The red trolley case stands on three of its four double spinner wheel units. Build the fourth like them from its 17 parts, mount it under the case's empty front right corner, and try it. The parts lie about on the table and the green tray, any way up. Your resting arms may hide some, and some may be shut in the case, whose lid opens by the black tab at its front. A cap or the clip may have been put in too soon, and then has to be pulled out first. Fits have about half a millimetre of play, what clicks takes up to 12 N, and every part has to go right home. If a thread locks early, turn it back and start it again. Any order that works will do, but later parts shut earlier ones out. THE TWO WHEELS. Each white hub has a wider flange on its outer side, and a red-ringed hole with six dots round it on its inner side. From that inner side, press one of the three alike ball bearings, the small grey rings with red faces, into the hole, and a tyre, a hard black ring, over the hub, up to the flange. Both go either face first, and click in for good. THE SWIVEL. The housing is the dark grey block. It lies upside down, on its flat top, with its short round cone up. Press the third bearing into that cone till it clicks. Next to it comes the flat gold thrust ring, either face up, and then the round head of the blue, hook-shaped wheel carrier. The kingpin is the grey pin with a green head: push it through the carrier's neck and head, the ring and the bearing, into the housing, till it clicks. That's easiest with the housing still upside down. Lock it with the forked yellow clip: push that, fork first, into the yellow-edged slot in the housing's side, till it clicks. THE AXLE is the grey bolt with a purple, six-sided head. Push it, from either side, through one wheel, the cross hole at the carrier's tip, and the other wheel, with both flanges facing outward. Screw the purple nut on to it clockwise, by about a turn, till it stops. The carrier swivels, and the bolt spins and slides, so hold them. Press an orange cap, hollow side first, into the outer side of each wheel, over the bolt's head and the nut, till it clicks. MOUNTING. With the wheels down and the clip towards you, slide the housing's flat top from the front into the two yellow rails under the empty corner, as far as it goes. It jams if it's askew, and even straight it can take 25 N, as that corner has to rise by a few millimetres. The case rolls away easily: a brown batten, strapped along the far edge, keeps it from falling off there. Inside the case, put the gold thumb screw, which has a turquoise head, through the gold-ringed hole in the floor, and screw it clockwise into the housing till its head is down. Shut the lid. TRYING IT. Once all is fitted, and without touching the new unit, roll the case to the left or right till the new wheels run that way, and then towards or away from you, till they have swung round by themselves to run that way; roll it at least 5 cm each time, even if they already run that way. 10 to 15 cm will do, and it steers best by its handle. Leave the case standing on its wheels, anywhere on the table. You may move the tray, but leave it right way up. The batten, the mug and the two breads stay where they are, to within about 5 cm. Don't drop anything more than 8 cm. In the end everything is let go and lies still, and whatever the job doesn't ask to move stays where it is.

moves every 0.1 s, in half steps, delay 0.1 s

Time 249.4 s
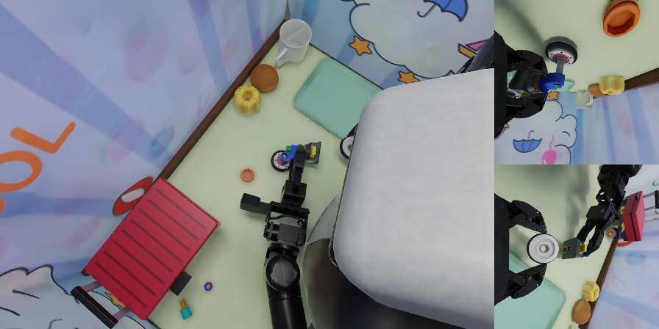C577 R570697308423563490487500599067e628585353 L536701308520533592505406533037e526652168

L504500505
L500502503
L496502501
L498498501
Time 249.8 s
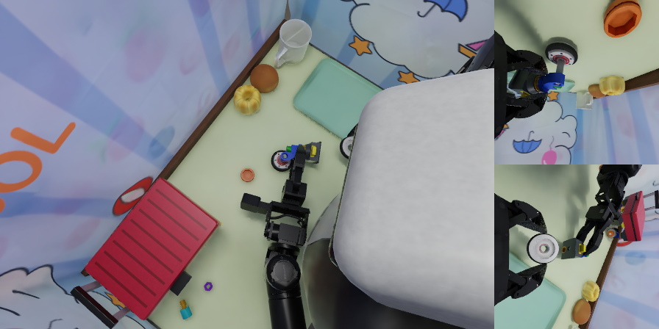C577 R570697308423563490487500599067e628585353 L537701309521533592505406533037e525652168

hold
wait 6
L500510500
L500522500
L500528500
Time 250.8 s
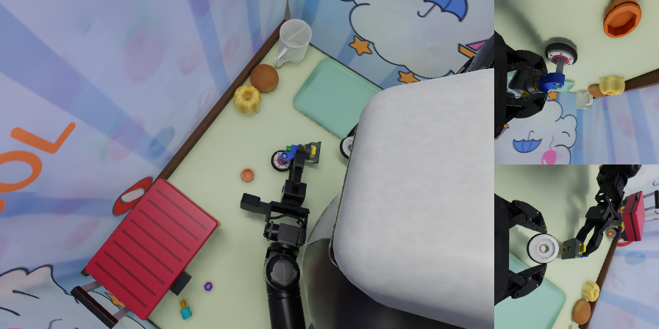C577 R570697308423563490487500599067e628585353 L537702309521533592505406532037e524652168

L501524502
L501516502
L501514502
L500516500
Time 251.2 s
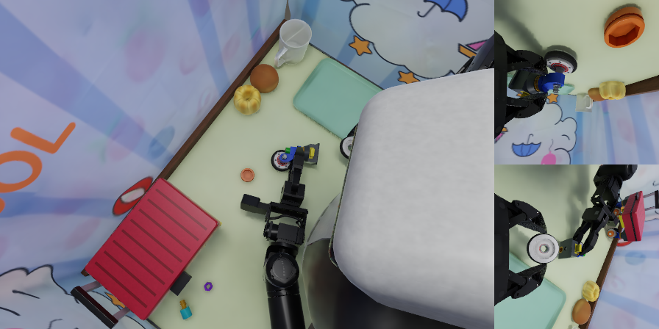C577 R570697308423563490487500599067e628585353 L537706309521532592505405532037e524652169

L499520498
L499516498
L499520496
L501524494
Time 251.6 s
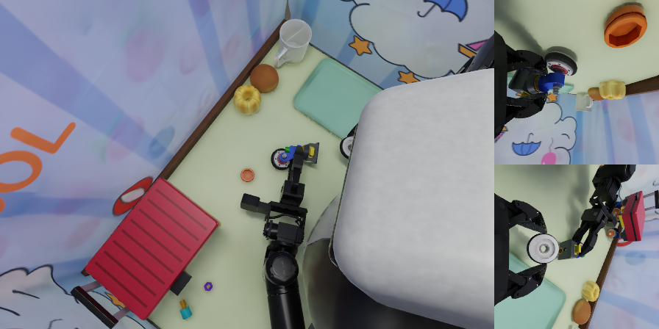C577 R570697308423563490487500599067e628585353 L537706310521531593504405531037e524653170

L500524493
L498524491493500500490
L500524490493500500490
L500524490494500502490
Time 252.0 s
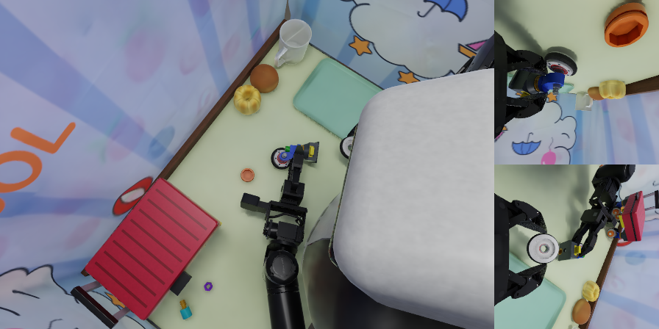C577 R570697308423563490487500599067e628585353 L537706310521530593504405530037e524653171

L500524490
L500524490
L500524490493500500490
L500524490493500500490
L499522488
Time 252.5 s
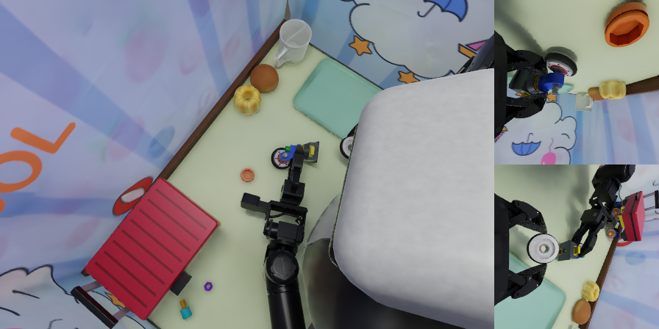C577 R570697308423563490487500599067e628585353 L537707310521531593504405531037e524653171

L497522490
L497522490
L497520490
L498520491
L498520491
L498520491
L498520491
L498520491
L497520490
L497520490
L498514491
L498508494
L499502496
